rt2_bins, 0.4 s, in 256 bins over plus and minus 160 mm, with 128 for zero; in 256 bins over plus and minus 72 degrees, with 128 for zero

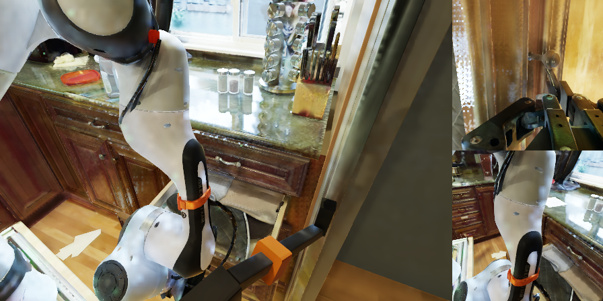R 293 -156 -287, 54 9 -84, -83 -15 -54, 11. Camera 57 -448 413, 67 44 -60, 55 -84 0

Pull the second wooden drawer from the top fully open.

0 103 124 128 128 128 128 255
